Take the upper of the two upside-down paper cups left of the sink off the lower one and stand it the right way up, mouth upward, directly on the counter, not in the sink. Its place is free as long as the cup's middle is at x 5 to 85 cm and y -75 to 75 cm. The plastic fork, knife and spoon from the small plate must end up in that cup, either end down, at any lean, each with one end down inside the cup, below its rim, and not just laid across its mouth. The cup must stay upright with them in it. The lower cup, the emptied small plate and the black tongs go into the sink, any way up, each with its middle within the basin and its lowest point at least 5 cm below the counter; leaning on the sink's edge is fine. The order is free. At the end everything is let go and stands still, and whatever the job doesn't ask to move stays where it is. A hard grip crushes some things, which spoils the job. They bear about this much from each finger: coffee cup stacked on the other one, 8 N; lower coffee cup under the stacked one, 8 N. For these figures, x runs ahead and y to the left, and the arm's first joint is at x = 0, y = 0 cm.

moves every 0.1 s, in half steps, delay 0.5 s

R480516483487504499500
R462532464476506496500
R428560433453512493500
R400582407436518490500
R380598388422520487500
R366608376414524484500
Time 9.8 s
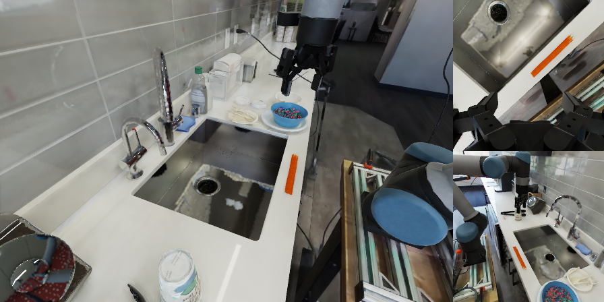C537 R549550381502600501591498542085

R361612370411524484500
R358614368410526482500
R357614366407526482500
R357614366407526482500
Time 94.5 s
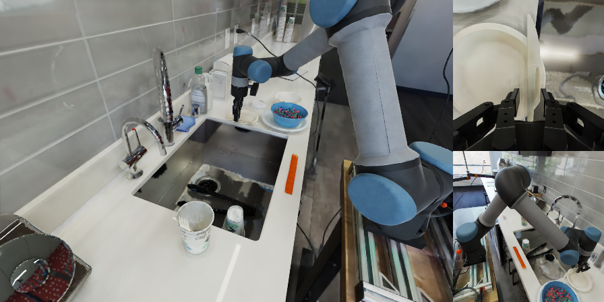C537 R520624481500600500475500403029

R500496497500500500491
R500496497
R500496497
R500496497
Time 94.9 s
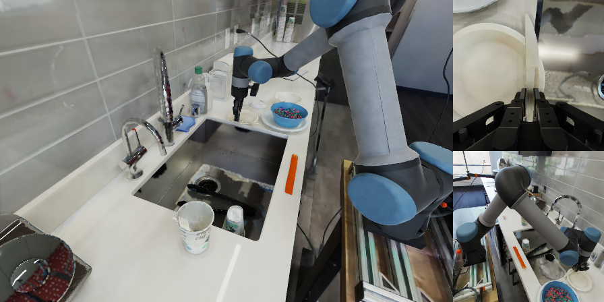C537 R520625481499600500475500403009

R500496497
R500476497
R500456497
R500440497
R500428500
R499438501
R499452504
R499466504
R497476506
R497480506
R497482506
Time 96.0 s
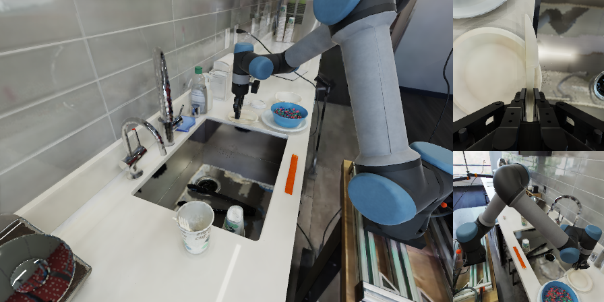C537 R520620480500600499475499403009

R497484506
R499488504
R499494501
hold
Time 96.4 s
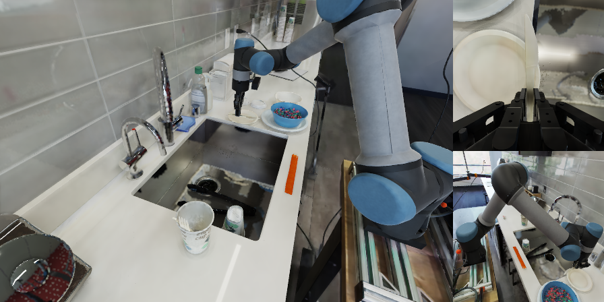C537 R520617480500600499475499403009

hold
hold
hold
hold
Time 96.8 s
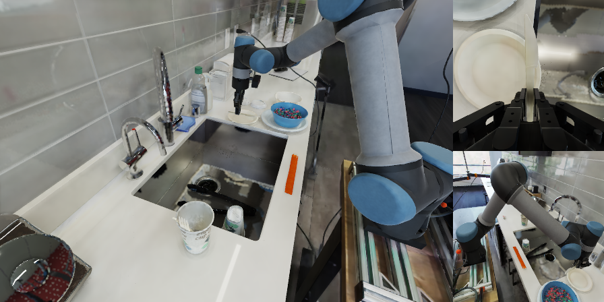C537 R520615481500600500475500403009

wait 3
R501504499
hold
hold
R499476479497498503491
R499450459496496507491
R495420424493490516491
R491394394490486524491
R488396377490482532491
R484402370488482537491
R481406350487478547491
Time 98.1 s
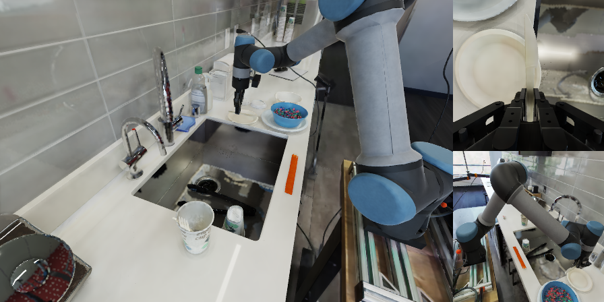C537 R520614480499600500475500403009

R480408332486476554491
R480410315485472559491
R479410302485472565491
R479414293487470566491
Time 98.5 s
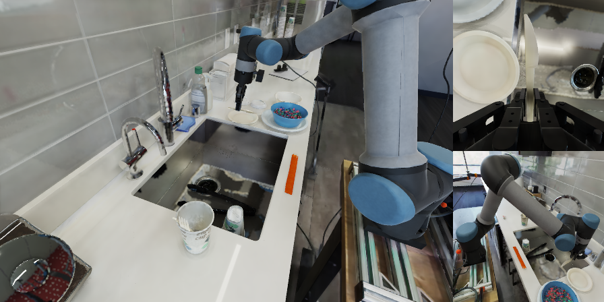C537 R519604469491600496480494402009

R480418289488470568491
R483428300493474564491
R486438315494476559491
R484446319494476557491
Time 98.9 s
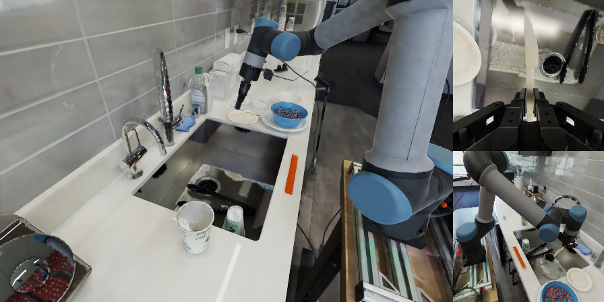C537 R516593447469594486493484402009

R481450319495474555491
R476454308494466557491
R470456296493460558491
R462460288491450559491
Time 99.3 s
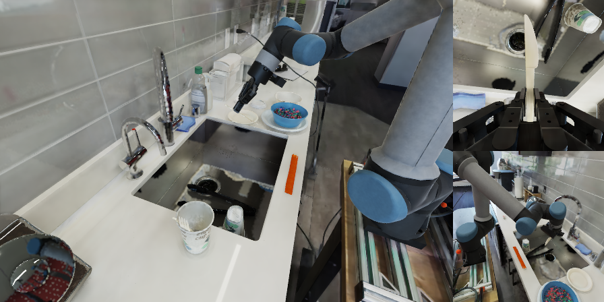C537 R514585425449583478508479403009

R456464282488444559491
R450468279487438558491
R445472279488432556491
R442476282487428555491
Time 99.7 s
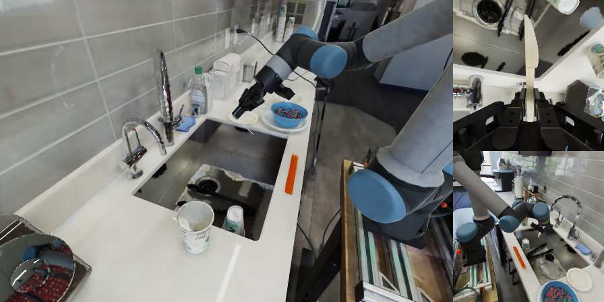C537 R512579402435569469524480405009

R439480285487426552491
R445484313488432545491
R450488341490442538491
R465492391494460525491
